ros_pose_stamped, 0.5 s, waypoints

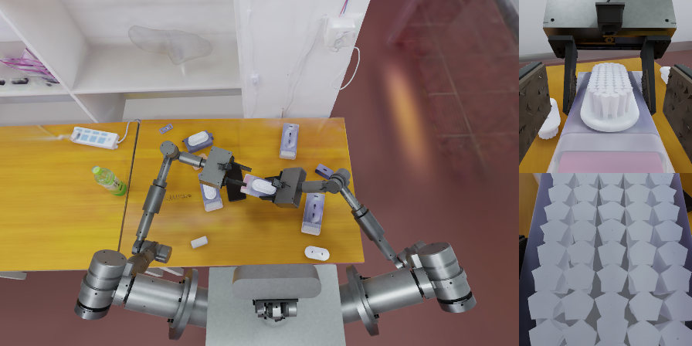R 394 1 120, 23 76 -61, 96 -29 -1, 74. L 421 79 182, -29 -95 -13, -96 29 0, 56. Camera -50 25 1248, 41 0 -91, -2 -100 -1
right_pose: {position: {x: 0.3944, y: 0.0012, z: 0.1201}, orientation: {x: -0.722, y: -0.532, z: -0.353, w: 0.266}}
right_gripper: {position: 0.0742}
left_pose: {position: {x: 0.4213, y: 0.0795, z: 0.1824}, orientation: {x: 0.446, y: -0.605, z: 0.393, w: 0.530}}
left_gripper: {position: 0.0556}

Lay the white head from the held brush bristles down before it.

right_pose: {position: {x: 0.3944, y: 0.0012, z: 0.1200}, orientation: {x: -0.722, y: -0.532, z: -0.353, w: 0.266}}
right_gripper: {position: 0.0551}
left_pose: {position: {x: 0.4023, y: 0.0301, z: 0.1546}, orientation: {x: 0.448, y: -0.601, z: 0.385, w: 0.539}}
left_gripper: {position: 0.0391}
